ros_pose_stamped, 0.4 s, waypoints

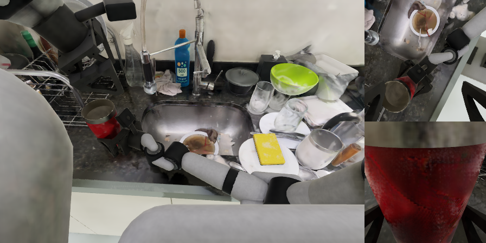R 450 302 81, 38 92 -5, 92 -38 -1, 89. L 376 200 337, 30 -35 -89, -91 -37 -17, 89. Base. Camera 62 60 529, 69 1 -72, 0 -100 -1
right_pose: {position: {x: 0.4504, y: 0.3023, z: 0.0810}, orientation: {x: -0.604, y: -0.400, z: -0.572, w: 0.386}}
right_gripper: {position: 0.0893}
left_pose: {position: {x: 0.3763, y: 0.1998, z: 0.3371}, orientation: {x: 0.794, y: -0.559, z: 0.230, w: 0.056}}
left_gripper: {position: 0.0891}
base: {forward: 0.0000, left: 0.0000, turn_left: 0.000}

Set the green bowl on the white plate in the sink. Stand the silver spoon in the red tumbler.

right_pose: {position: {x: 0.4317, y: 0.2555, z: 0.0755}, orientation: {x: -0.617, y: -0.409, z: -0.557, w: 0.377}}
right_gripper: {position: 0.0900}
left_pose: {position: {x: 0.3764, y: 0.1999, z: 0.3370}, orientation: {x: 0.795, y: -0.559, z: 0.230, w: 0.056}}
left_gripper: {position: 0.0890}
base: {forward: 0.0000, left: 0.0000, turn_left: 0.001}
